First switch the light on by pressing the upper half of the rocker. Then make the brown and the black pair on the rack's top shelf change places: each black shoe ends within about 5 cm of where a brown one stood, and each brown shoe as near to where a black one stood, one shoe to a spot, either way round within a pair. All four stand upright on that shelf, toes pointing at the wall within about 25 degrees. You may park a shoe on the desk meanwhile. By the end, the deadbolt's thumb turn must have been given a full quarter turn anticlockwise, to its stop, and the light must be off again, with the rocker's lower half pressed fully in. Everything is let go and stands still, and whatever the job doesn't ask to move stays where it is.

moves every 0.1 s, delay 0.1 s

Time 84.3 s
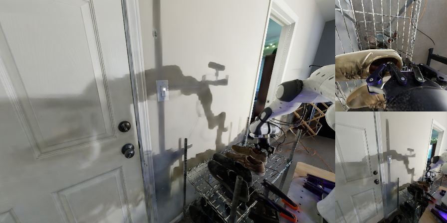C515 R705665443512597480547476415047e666518375

R474436496500499500500
R465429489500499500500
R452426479502497499500
R444426472503496498500
R435430464507493497500
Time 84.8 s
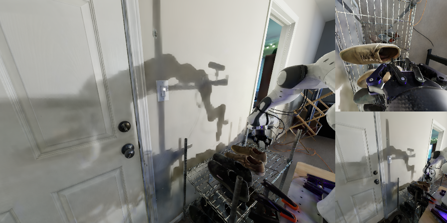C515 R695644444513598483551479416047e659499372

R430434458509491497500
R426439452512489496500
R425441448513489496500
R426442447514488495500
R426442447514488495500
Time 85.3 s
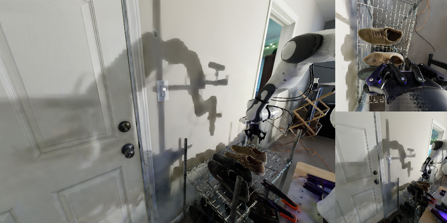C515 R668624434519598499562487423046e646474359

R426442449515488495500
R426442451515488496500
R426443453516488497500
R426443455516488497500
R426446458516488498500
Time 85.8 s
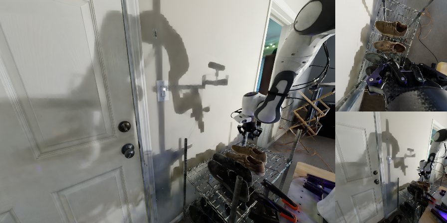C515 R637605417524594523577495436046e632456337

R426448461516488498500
R427451465516488497500
R429454468517489495500
R426457472518489494500
R425460475518488494500
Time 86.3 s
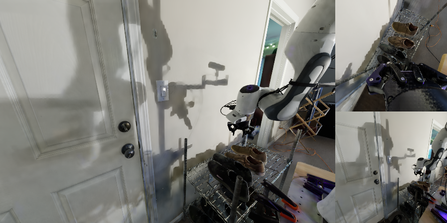C515 R609593406520589541587503450046e630449318

R423463478519488494500
R423465480519488494500
R422467482519488494500
R420467483519487495500
R417467486519487495500
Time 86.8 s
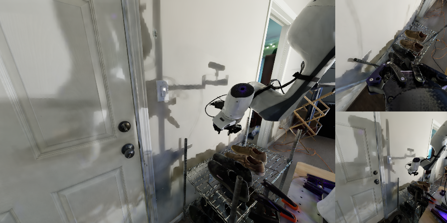C515 R578583395517578561595504468046e627448306

R414467488519487496500
R412468489519487496500
R409472488518487496500
R407475488517487497500
R405477488517487497500
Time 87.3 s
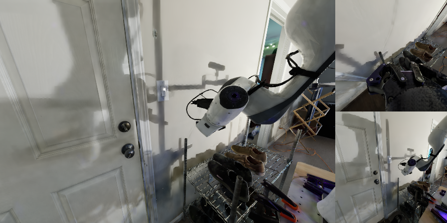C515 R548571386507562578599502489046e620449305

R404480488517487497500
R403482488517486497500
R401487487518485497500
R400490487519484496500
R399494486521482496500e436532524
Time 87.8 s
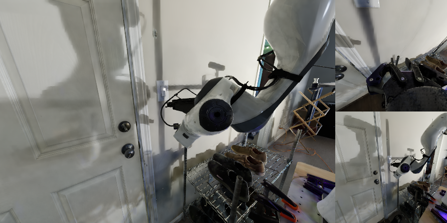C515 R515563378492543590599496511046e607453310

R397497485522481495500e434536520
R397499485523480494500
R397499485524480494500
R400499488523480494500
R403499490522481494500
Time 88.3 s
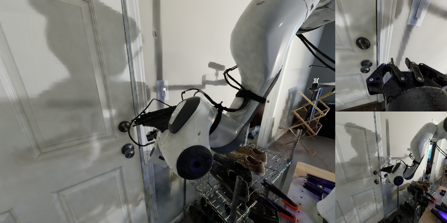C515 R481562369467520592591482536046e588464315

R413499493520484495495
R422498495518486496495
R434497498515490498500
R442496499513492499500
R459495501509495500500
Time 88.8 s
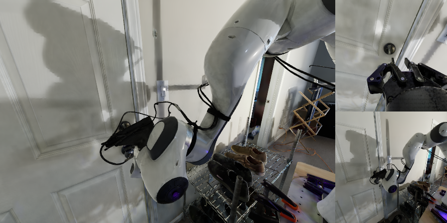C515 R457563366450505587581467548041e576475317

R472495502506498501500
R483495503504499502500
R488494503503500502500
R490493503503500502500
R491493502503500502500
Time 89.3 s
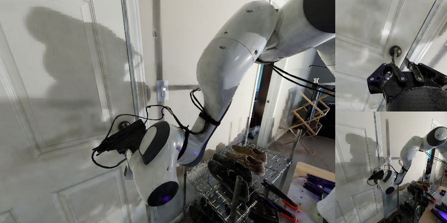C515 R452563366449503586580465549041e572479318

R492495502
R495498501
R497500501
hold
hold
